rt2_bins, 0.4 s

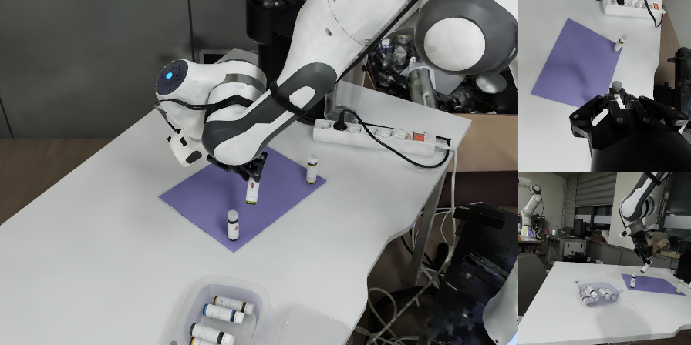R 585 -29 160, -18 -44 -88, -97 -9 24, 22. Camera 112 762 962, 38 -66 -65, -87 -50 0

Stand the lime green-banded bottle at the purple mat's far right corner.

0 146 96 125 105 118 134 255
